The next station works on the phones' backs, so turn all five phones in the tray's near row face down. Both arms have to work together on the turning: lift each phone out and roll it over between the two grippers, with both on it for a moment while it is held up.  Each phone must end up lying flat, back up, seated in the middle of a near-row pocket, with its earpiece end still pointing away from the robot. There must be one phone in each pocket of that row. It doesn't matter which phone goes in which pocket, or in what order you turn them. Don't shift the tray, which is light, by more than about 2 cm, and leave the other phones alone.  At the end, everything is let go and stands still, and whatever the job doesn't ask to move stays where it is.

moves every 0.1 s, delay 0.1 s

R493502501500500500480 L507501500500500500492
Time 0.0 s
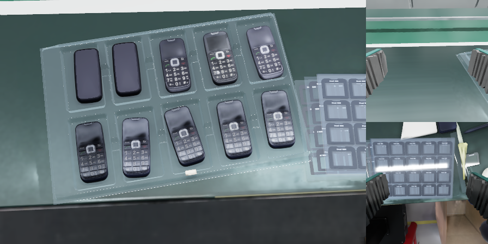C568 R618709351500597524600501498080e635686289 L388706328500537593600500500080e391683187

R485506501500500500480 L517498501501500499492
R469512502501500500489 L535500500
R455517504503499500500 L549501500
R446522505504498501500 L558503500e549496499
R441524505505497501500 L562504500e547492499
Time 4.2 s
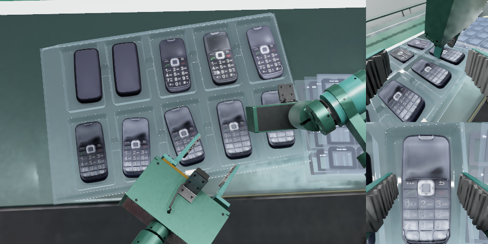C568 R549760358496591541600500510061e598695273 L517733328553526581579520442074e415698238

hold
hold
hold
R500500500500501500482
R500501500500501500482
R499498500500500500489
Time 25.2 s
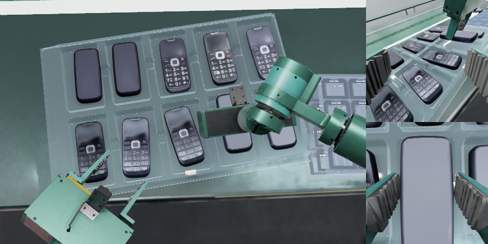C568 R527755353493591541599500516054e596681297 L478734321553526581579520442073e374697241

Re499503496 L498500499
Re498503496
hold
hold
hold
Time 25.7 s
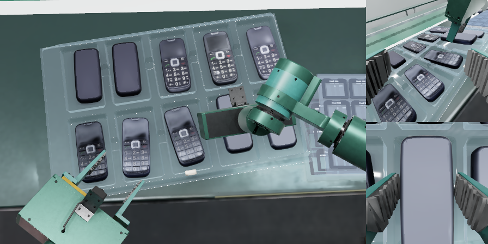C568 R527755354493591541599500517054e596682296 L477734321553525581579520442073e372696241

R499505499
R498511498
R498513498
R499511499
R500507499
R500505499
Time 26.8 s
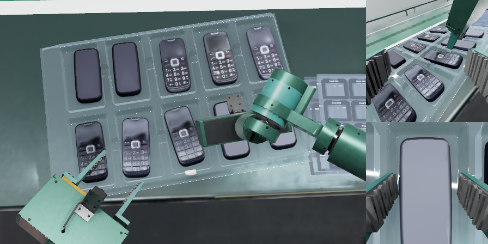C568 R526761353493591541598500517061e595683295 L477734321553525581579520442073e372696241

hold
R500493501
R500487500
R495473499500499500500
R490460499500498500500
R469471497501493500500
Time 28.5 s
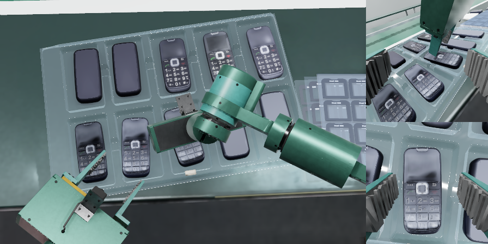C568 R504754349488591540595500530061e577676295 L477734321553526581579520442073e372696241

R495513500
R498514500
R500511500
R500507499
R500503500
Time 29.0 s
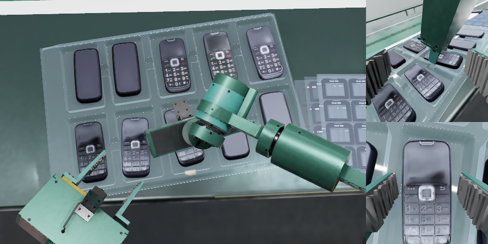C568 R502760350488591540595500530061e574675293 L477734321553526581579520442073e372696241

hold
hold
hold
R500501500500500501482
R500501500500500501482
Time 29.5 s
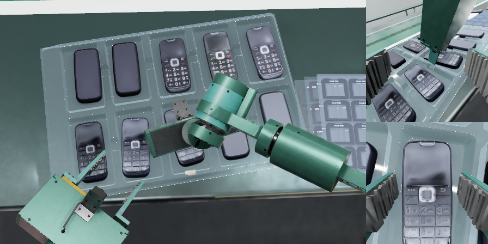C568 R502760350487591540595500531054e574675293 L477734321553526581579520442073e372696241

R500497499500500500489
R500494500500500500490
R500486500500500500490
R500479500
R505474499496516505490 L506500502
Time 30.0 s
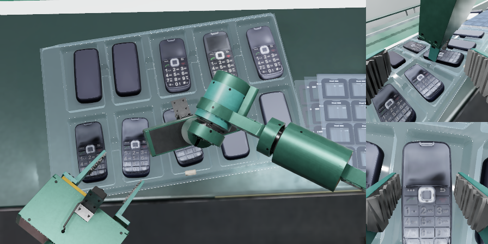C568 R502755349487591539595501530054e575675294 L477734321553526581579520442073e374697241

R510471498492531509490 L513500504
R514476497491536510490 L528500507
R516481496490538511490 L541499511
R519482496490537511490e505503500 L544498512
R522483496491537510490 L543498512
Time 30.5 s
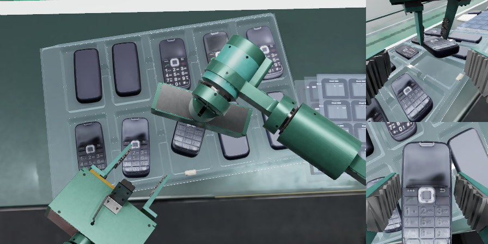C568 R509741347493595530590519461054e575676294 L492734325552526581579520442073e386699244

R518487497494523506490 L530499508
R514492497497508503490 L519498505
R508496499499503501490 L509499502
R502500500 L502500500
hold
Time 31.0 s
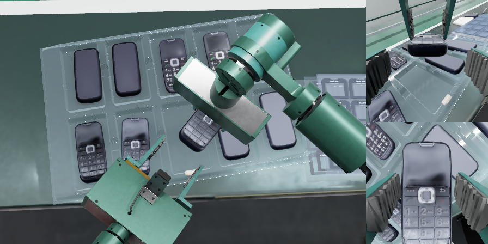C568 R516737347494597525578520441054e578677294 L502734327553526581579520442073e397700248

hold
L505501507
L509503514
L513504519
L516506522
L512504516
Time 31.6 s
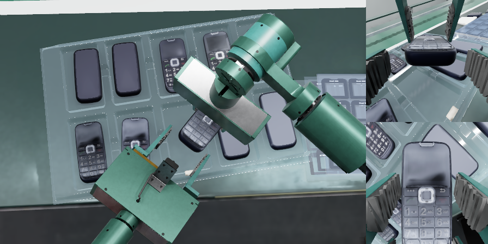C568 R516737346494597525578520441054e578677294 L507736335552526581579520442073e401699252

Re506498506 L507502510
Re506498506 L504500505500501500470
L501500501500501500470
L500500500500500500479
L500500500500500500490
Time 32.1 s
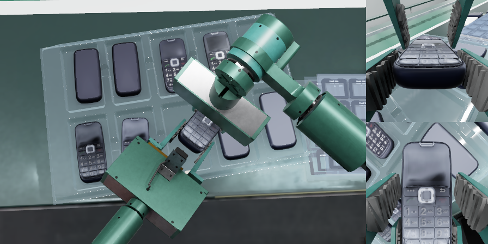C568 R516738346494597525578520441054e579677294 L509737338553526580579520441053e404698256

L500500500500500500490
L500500500500500500490
R500499500500500500525 L500500500500500501490
R500499500500500500525 L500500500501500502490
R500500500500500500517 L500500500509504512490
R500500500500500500505 L500500500516508522490
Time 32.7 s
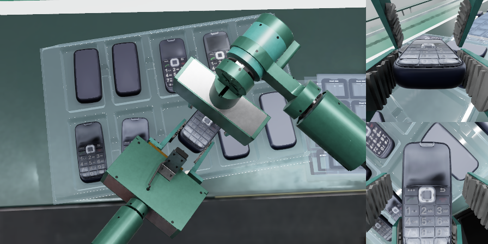C568 R516738346494597525578520441078e579677295 L509737337553526580575530441053e404698256

L500499500523511533490
L500500500530513543490
L500500500531514544490
Re505498505 L500500500532515544490
Re506498506 L500500501532515544490
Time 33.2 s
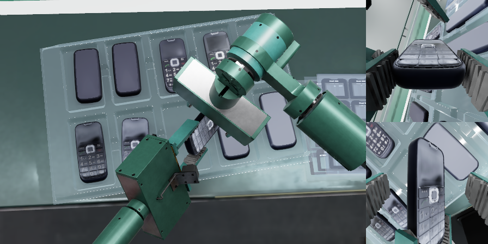C568 R515737346494597525578520441078e579677295 L509737337554526580508593464053e404698259

L500499501531514545490
L499500501531514545490
L500500500531515544490
L500500500531514544490
L500500500531514544490
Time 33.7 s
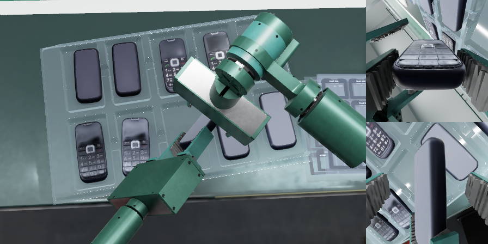C568 R516737346494597525578520441078e580676296 L509737337553527580428563527053e403697263

L500500500531515544490
L500499501532515544490
Re505498505 L500499501524511534490e501500501
Re505498505 L500500501516507523490e501501498
L500500500508504511490
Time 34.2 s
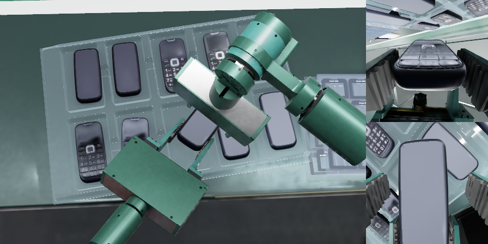C568 R516737346494597525578520441078e581675297 L509736338553526581420483558053e402696266

hold
hold
hold
hold
R498503499
R496507498501499501500
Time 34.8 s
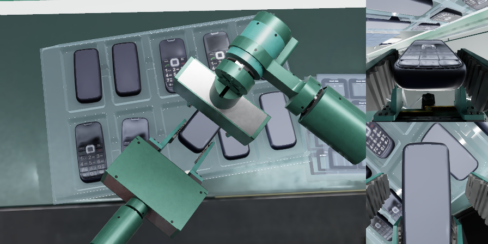C568 R516738346494597525578520441078e581675298 L509737337554527580422481559053e402696266

R497504499501499501465
R500501500500500500465
R500500500500500500475
R500500499500500500486
R500500500500500500489
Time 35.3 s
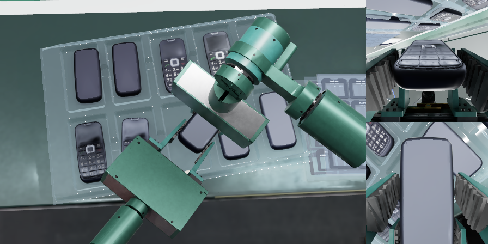C568 R515739346493596525578521442054e581676297 L509737337554527580422481559053e402696266

R500500500500500500489
R500500500500500500489
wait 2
L500500500500500500520
L500500499500500500520
L496498495500500500512
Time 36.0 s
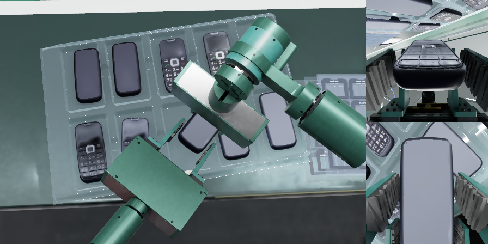C568 R515739346493596525578521442054e581676297 L509737337554527580422481559071e401696265

L492497491
L480495481
L469493473
L461498480488492490500
Re503496505 L458501490477485479500
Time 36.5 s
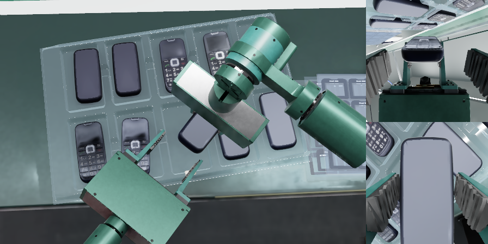C568 R515739346493596525578521442054e581676297 L498733328552528581418490556072e392697258

Re503496506 L466503495472480473500
L473503498469476470500
R495503501500499500490 L478502499470474468500
R490505503 L480503499471473468500
R484509505504485494490 L480503499472471469500
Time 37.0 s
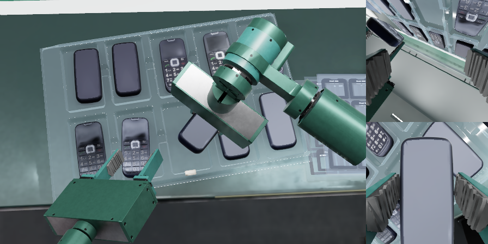C568 R513741346493596526579521442054e580674298 L482734327537546581420560503072e389699243

R479512506508471489490 L483501499473470469500
R481512506509467489490 L484502498474468469500
R484513506510465488490 L484503499476466470500
R491519504509468489490 L485502499478465470500
R496524502508471490490 L485502500479464471500
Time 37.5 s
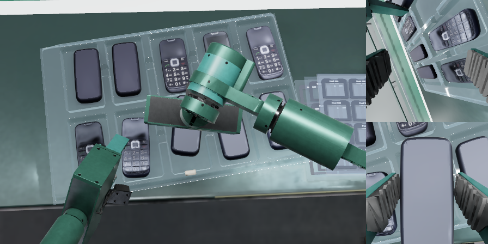C568 R503748349493592538600507503054e574670299 L472735327521564574487576437072e402699230

R499520501505485494490 L488502500484472478500
R501514501501497499490 L492501499489479485500e511500505
R501507501 L496500500495489493500e500502511
R501502501
hold
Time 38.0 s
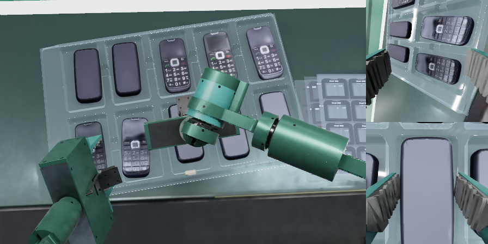C568 R504755349492591540598500517054e574671298 L468736326514572567527563427072e410698227

R502500501
hold
R502501501
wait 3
R500506501 L496501500495491494500
R500512501 L493501500491482488500
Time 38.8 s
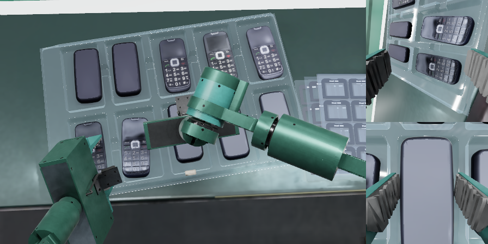C568 R504756350492591540599501517054e573671298 L467737326513574566533560427072e413698227

R500513500 L488501502488470482500e518498506
R500512500 L484502503485461477500e522497511
R500508500 L482502505485458478500
R500505500 L482503506486457479500
R500503500500500500514 L486503508490467484500e511499522
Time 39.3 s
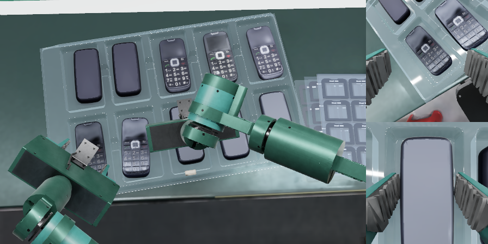C568 R504761351492591541599500517054e572671297 L459738327502586552592518466072e424696230

R500501500500500500507 L489502511494477490500e502501524
L495501507497489496500
hold
hold
hold
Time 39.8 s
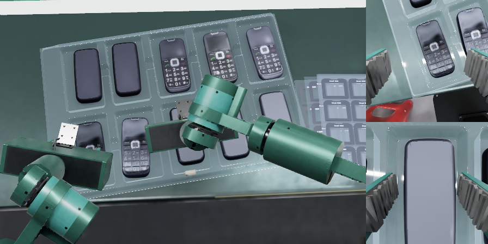C568 R504761350492591541598501517061e573671297 L456738330499588547599509485072e426696238

hold
R500493500
R500485500
R502471495505497501500 L504501503500500500489e488504514
R505459490510494502500 L509503506500499500489e486504521
R510465480524485504511 L518507515499495498494
R514474471536477506511 L527509521498491496500
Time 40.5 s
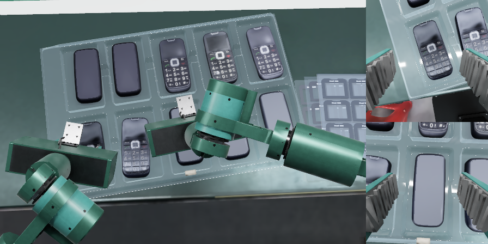C568 R504744347482580557596501529067e586676297 L459741333498589546599508489063e425696245

R517482465538475506500 L533513525497489495500e517490537
R515483467538475507500e561525473 L536518525497487495500e516487542
R514484467532479505500e550519474 L526518520498492497500
R514487466525484504500 L518517513
R508489476514491503500 L510513506
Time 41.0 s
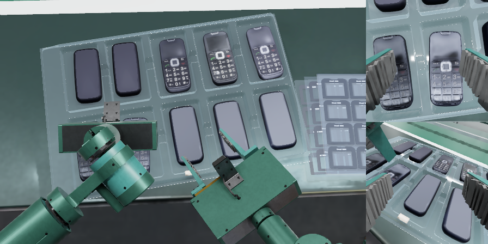C568 R512734328445530578577483561072e614688288 L474750344497591542600501504062e431691259

R506495484504496500500 L505509503e490500514
R503497494 L502505501e489501513
hold
hold
hold
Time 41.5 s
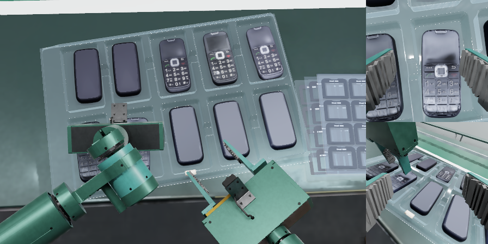C568 R513733325442527577575481563072e618689286 L475753344498591542600500505062e430691263

L506503501
L513506501
L512508501
L508510501e495497514
L503506500e492499513
L499501501
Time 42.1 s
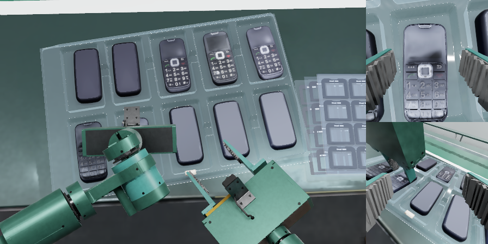C568 R513733325442527577575481563072e618689286 L480757345498591542600500505062e431689266

hold
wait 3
L499505500
L498510500
L499509500
L500507500e492499511
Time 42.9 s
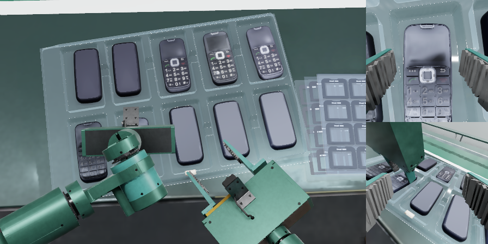C568 R513733325442527577575481563072e618689286 L480759345498591542600500505062e429689267

L500503500e492499511
hold
hold
hold
L500500501500499500482
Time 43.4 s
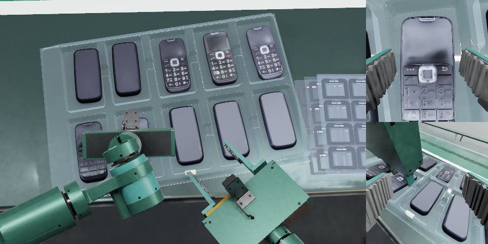C568 R513733325442527577575481563072e618689286 L480760344498591542600500505062e427689269

L500501501500499500482
L500497500500500500490
L500493499500500500490e493499510
L500486500500499500490e491498514
L498480502
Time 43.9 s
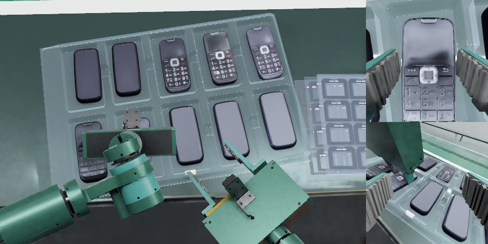C568 R513733325442527577575481563072e618689286 L480757344497591541600500506054e427688272

R495500502 L503473501495484493490
R490500504 L506469500491469486490
R481500506 L511471501490465483490
R473500509 L516474501489465483490e512484519
R478499508 L514480501493478489490e505486521
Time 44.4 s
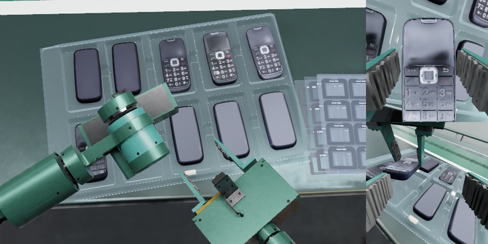C568 R506733327442527577575480563072e613689286 L485742344503596527581482556054e432684277

R486499505 L510485503497490496490
R493499502 L505494501498496499490
L503498500
hold
hold
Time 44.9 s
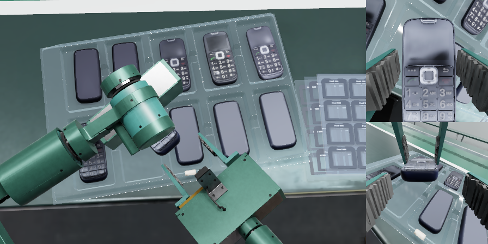C568 R503733328442527577575480563072e607689286 L486739345503597525575481563054e433681282

R493503504
R487506508
R484507514500501500500
R482508518 Le489499511
R486505514 Le487498513
R491502510501501500500 L498501501
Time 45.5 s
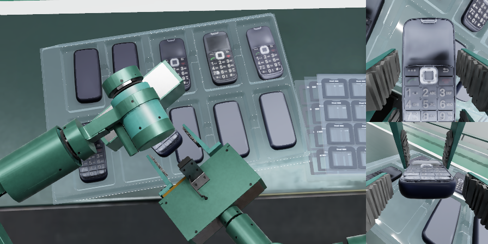C568 R495737335443527578575480562072e601689286 L486739345503597525575482563054e432680284

R496500505501501500470
R499499500500500501470
R500500500500500500480
R500500500500500500489
R500500500500500500489
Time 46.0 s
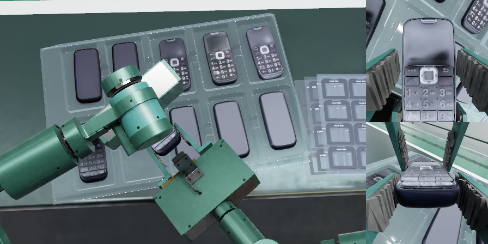C568 R494737336444527578576479562053e598688286 L486739345503597524576482563054e431680285

R500500500500500500490
R500500500500500500490 L500499500500500500525
R500500500501499498490 L500499500500500500525
R500500500508496488490 L500500500500500500517e491498510
R500500500515493478490 L500500500500499500506e489497512
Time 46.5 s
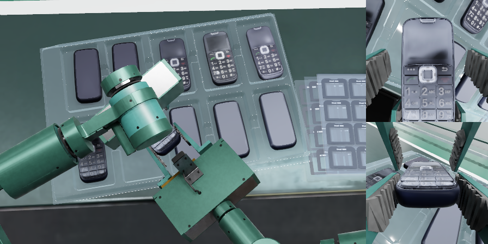C568 R494737336444527578572470562053e598687288 L487739345503597524575481563078e430680285

R500500500523489466490
R499500500530486456490
R499499501531485455490
R499499500531485455490 Le490496511
R500499501531485455490e492491510 Le490496512
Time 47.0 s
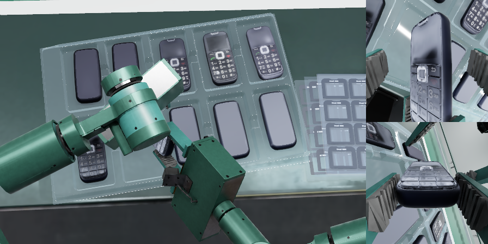C568 R494737336445527579506407536053e593682294 L487738345503597525575481564078e428679288

R499499500531485455490e492491509
R500500500531486455490
R499499500530486455490
R499499500530485455490 Le492496509
R499499500531485455490 Le491496510
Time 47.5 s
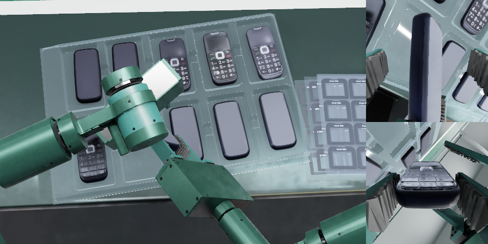C568 R493737336445526580428437472053e587676299 L487738345503597525575481564078e426678290

R500499501531485455490e491492505
R500499501531485455490e493493504
R500500501523489467490
R500500500516493477490
R500500500508496488490 Le493497507
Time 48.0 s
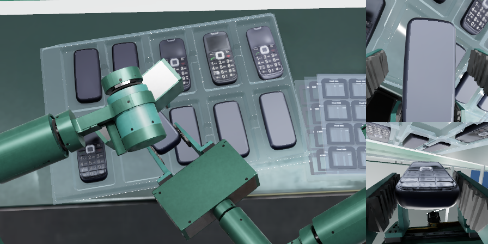C568 R493737336445524580422517440053e582671302 L487738345503597525575481564078e425677292

R500500500502499497490 Le494497506
Re503503499
Re504503499
hold
hold
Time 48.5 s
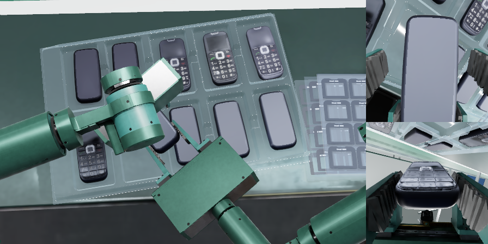C568 R493736337445524580422521440053e581671302 L487738345503597525575481564078e424676294

hold
hold
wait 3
L502501499501503499500
L505501498502505499500
L503500499501503500465
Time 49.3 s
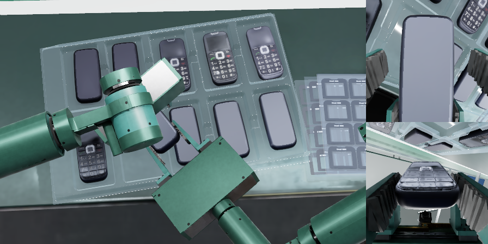C568 R493736337445524580423521440053e581671302 L488738345505596526577479561078e423676294

L501500500500501500465
L500500500500500500474
L500500500500500500486
L500500500500500500490
L500500500500500500490
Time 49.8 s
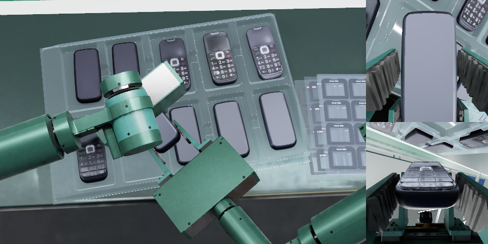C568 R493736337445524580423521440053e581671302 L488738345505596526577480560054e423676294

L500500500500500500490
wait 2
R500500500499500501520
R500500499499500500520
R503498495500500500512e509507497
R507497492e513509497 Le496495507
R515495481 L496505500500501501490e492497507
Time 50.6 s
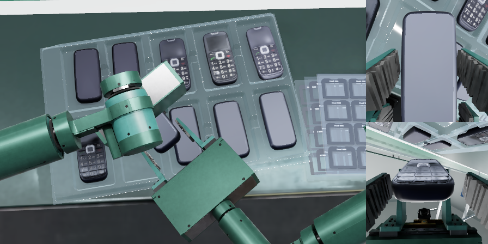C568 R494736335444524580423520440072e584673302 L488739344505597526577480560054e423676294

R522492471 L491509500
R527494471 L487516499505513509490
R531497474 L483522499509526517490
R523499483 L488526500510527518490
R514500490e513507497 L494528501510526518490
